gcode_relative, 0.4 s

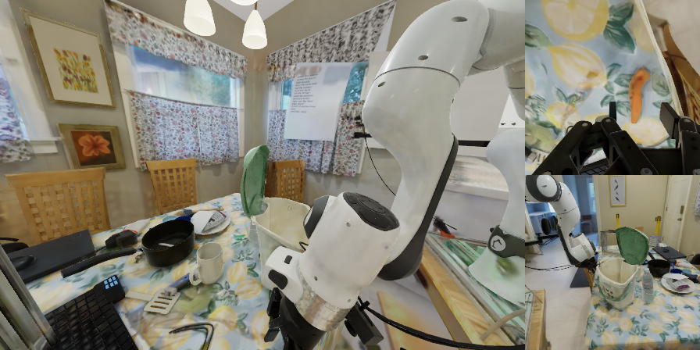R 506 334 69, 31 11 -95, -63 77 -12, 53. Camera 460 522 483, 38 -89 -27, -91 -40 3

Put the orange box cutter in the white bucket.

G91 G1 X0.1 Y0.0 Z-32.7 A0.0 B0.0 C0.0 S51.7
